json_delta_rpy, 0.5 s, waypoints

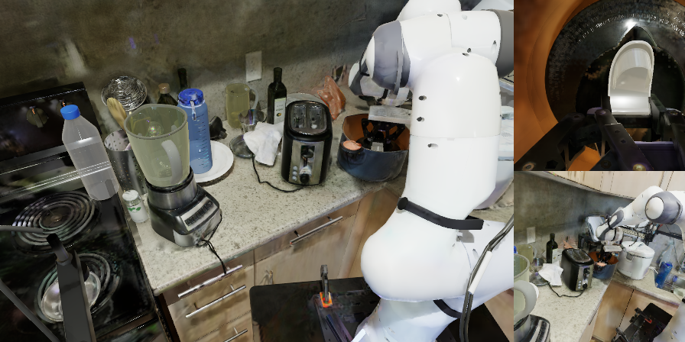R 599 -203 70, -4 -1 -100, 39 92 -2, 39. Camera -254 323 746, 75 -9 -66, -13 -99 0

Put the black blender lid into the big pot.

{"arm": {"position": {"x": 2.2, "y": -0.1, "z": -28.8}, "rotation": {"roll": 0.5, "pitch": -2.0, "yaw": 0.7}, "grip": 0.62}}
